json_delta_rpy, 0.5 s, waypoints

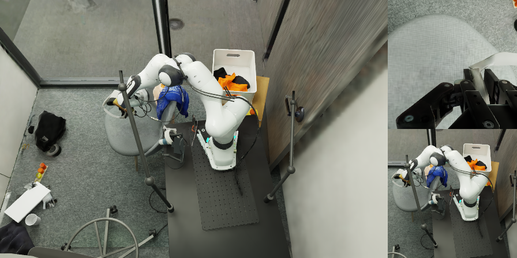R 597 -323 47, 41 18 -90, 79 -56 25, 19. Camera 224 604 1586, -4 -45 -89, -100 10 0

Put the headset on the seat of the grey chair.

{"arm": {"position": {"x": 27.9, "y": -6.2, "z": -97.9}, "rotation": {"roll": 2.4, "pitch": -1.6, "yaw": -18.8}, "grip": 0.00}}
